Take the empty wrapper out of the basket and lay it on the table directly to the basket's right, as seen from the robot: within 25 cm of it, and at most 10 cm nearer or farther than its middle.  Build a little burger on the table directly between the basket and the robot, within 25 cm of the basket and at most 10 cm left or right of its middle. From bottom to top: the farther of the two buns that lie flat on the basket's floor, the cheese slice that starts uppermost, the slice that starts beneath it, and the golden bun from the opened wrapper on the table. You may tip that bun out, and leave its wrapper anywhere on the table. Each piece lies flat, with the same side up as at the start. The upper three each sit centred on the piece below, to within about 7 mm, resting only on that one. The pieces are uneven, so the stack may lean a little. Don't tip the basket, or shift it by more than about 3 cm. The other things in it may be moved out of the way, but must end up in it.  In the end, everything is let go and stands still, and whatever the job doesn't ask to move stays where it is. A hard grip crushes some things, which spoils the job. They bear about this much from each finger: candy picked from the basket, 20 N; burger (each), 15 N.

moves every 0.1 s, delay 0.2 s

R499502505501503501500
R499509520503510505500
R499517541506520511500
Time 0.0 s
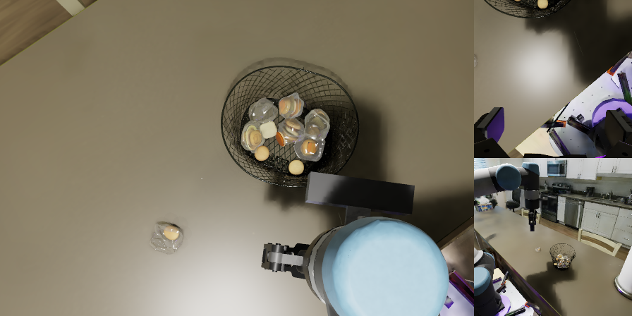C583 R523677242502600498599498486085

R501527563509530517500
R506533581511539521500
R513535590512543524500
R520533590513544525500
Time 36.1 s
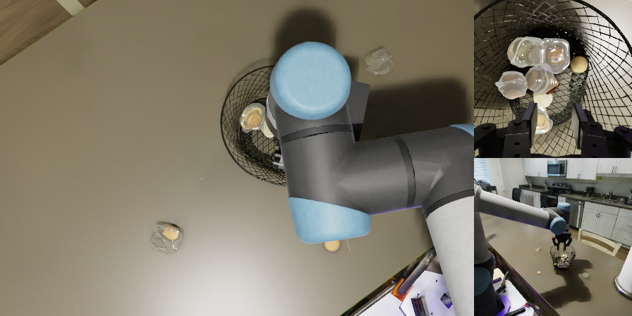C583 R515726289500600500478500403031

R496506506
R499502503
hold
R501498499
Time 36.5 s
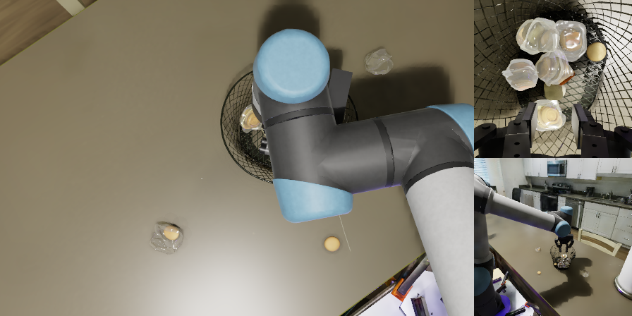C583 R512730293500600500478500403031

R501498498
R501498498
R501498498
R501498498
R501499499
hold
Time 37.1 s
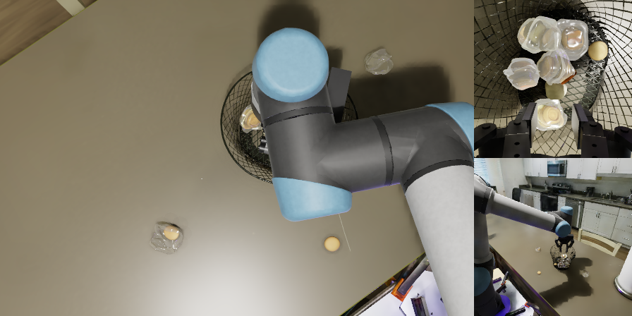C583 R512730292500600500478500403031

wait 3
R500513501500501500500
R500539502500503500500
R500563502500506500500
R501570500500507500500
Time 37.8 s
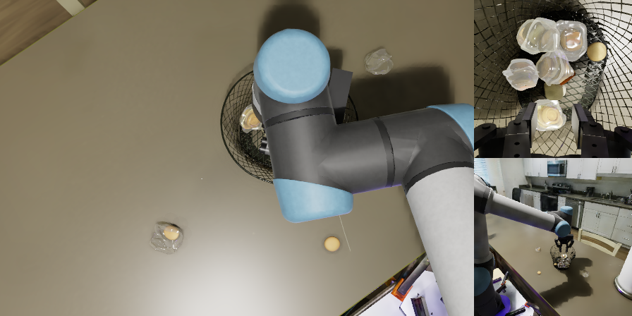C583 R512731292500600500477500403031

R501556500500506500500
R500538499500504500500
R500522499
R500512500
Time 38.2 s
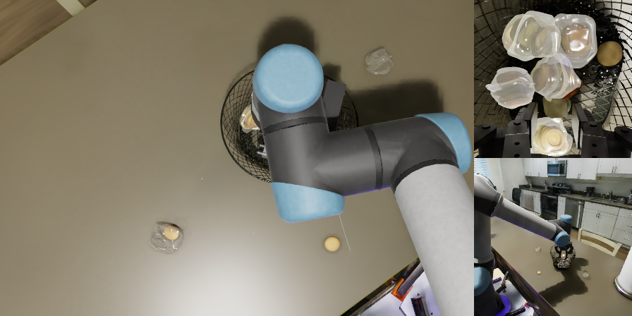C583 R513745293500600500473500404031

R500506500
R500504500
R500503500
hold
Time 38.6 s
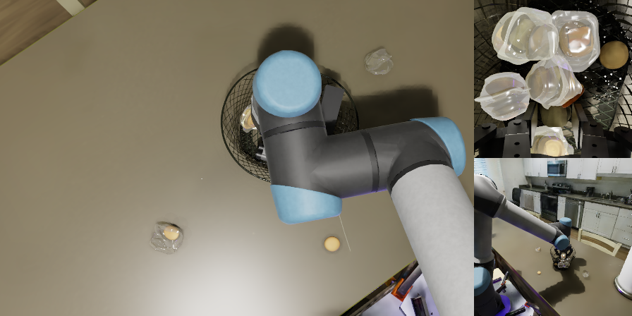C583 R513748292500600500472500404031

hold
hold
hold
hold
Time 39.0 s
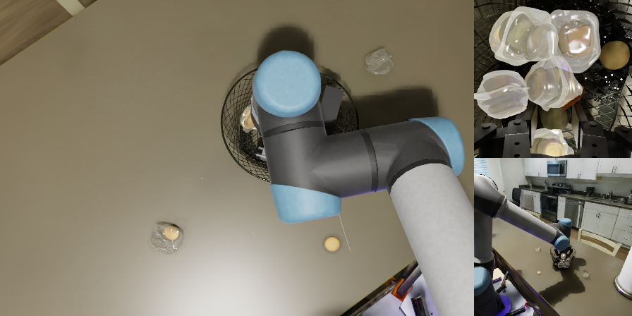C583 R513749292500600500472500404031

R500499500500500500492
R500499500500500500492
R500499500500500500492
hold
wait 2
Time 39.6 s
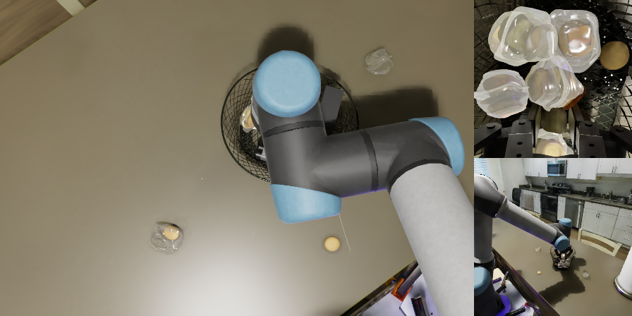C583 R513749292500600500472500404024

hold
R499497501
R499494501
R497491501
R496488502
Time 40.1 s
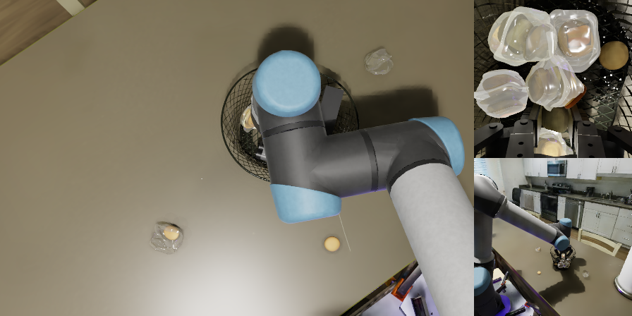C583 R513748292500600500472500404024

R496484501
R497481501
R497478501
R498477500
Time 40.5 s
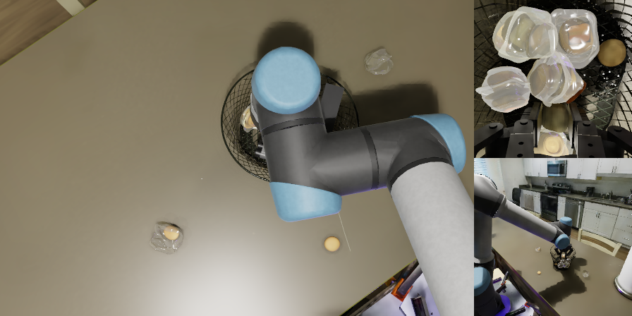C583 R512746293500600500471500404024

R498482500
R498487500
R498492500
R498495500
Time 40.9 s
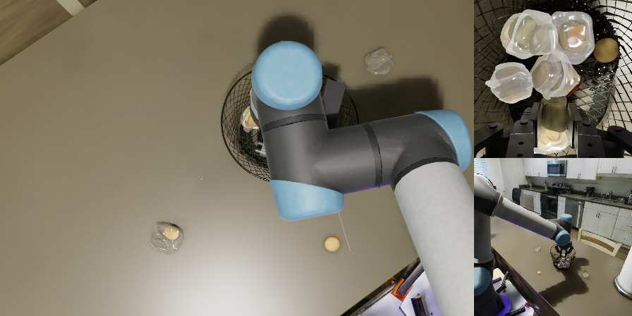C583 R512741293500600500471500404024

R498497500
hold
hold
hold
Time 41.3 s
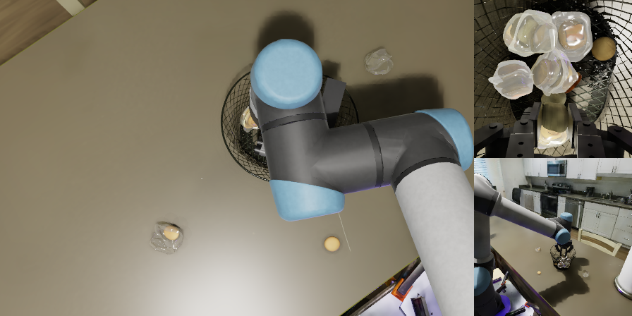C583 R512740293500600500472500404024

hold
hold
hold
hold
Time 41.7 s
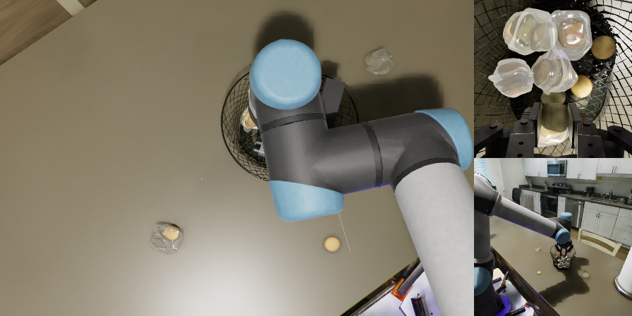C583 R511739293500600500472500404024

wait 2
R505492494
R518467480
R533437457
R548410432
R541423439
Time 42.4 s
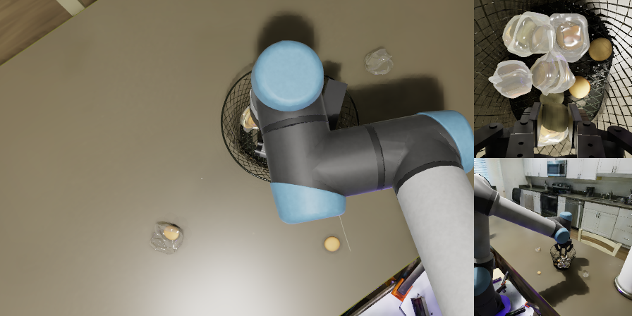C583 R513735290500600500472500404024

R544420425
R541428421
R534441428
R525458445
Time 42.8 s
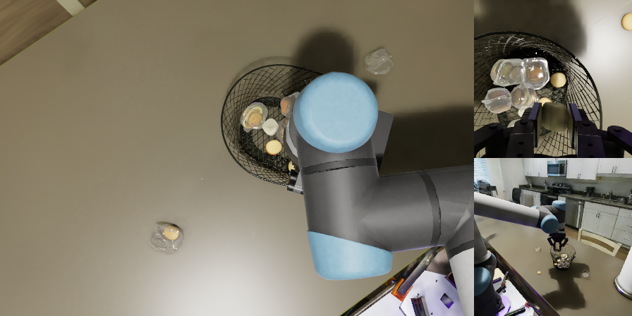C583 R524715274500600500472500404024

R515475464
R509487480
R505494490
R503497495
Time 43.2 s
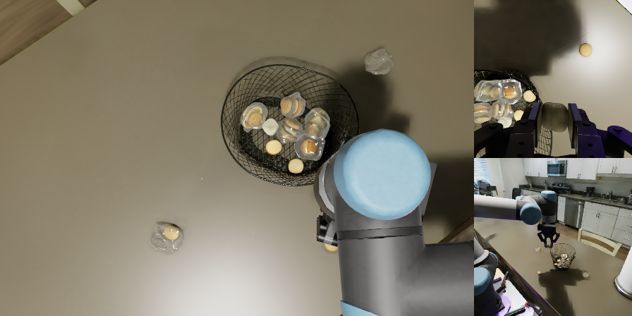C583 R529705261500600500472500404024

R502499498
hold
hold
hold
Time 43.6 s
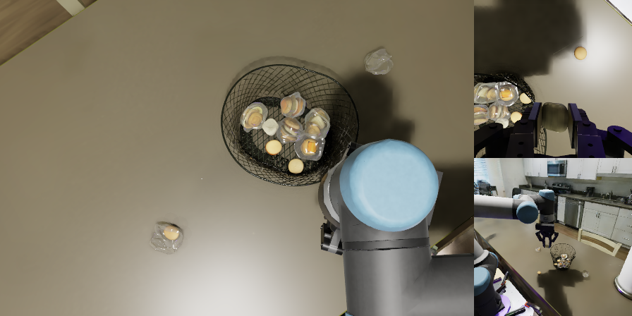C583 R530704260500600500472500404024

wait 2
R501511500
R505538496
R511573489
R516606477
R519625464
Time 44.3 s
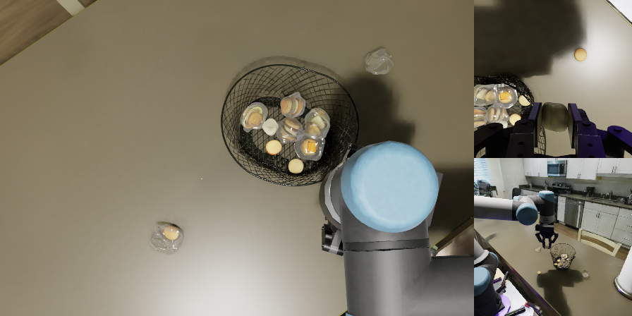C583 R531709260500600500472500404024

R515601467
R514594461
R510572465
R507550474
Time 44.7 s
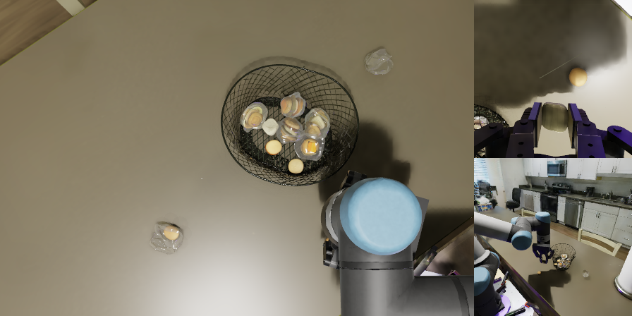C583 R535736253500600500472500404024

R504531483
R502517491
R501508496
R501503499
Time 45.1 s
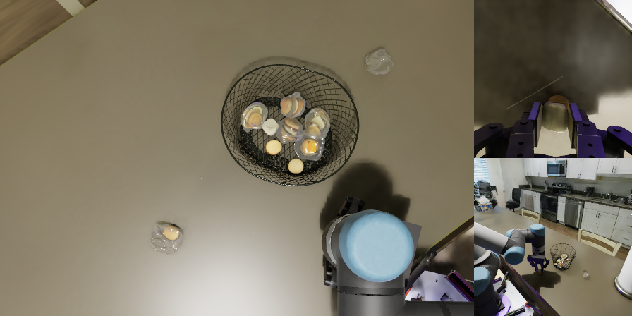C583 R536748246500600500472500404024

R500500500
hold
R500498501
R500498501
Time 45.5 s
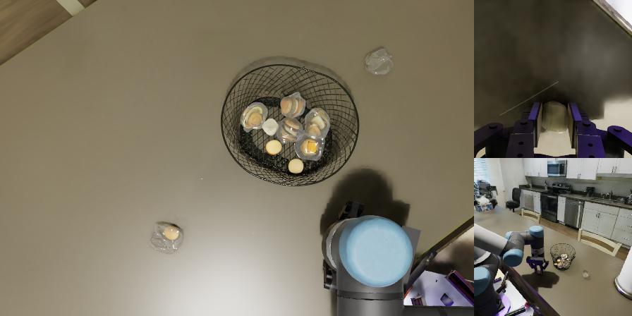C583 R537749246500600501472501404024

R500498501
R500498501
R500498501
R499497501
R499497501
R499497501499500500510
R499497501499500500510
R499497501499500500510
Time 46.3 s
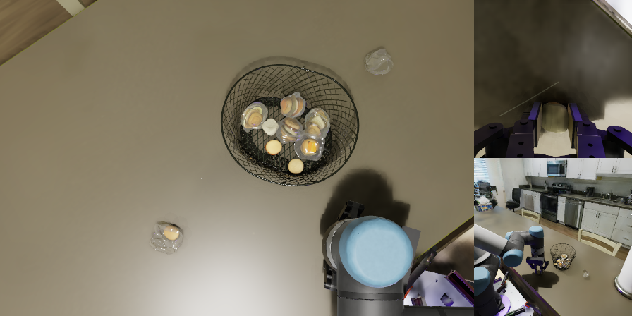C583 R537749246500600501472501404024

R499497501499500500510
R499497501
R499496502
R499496502
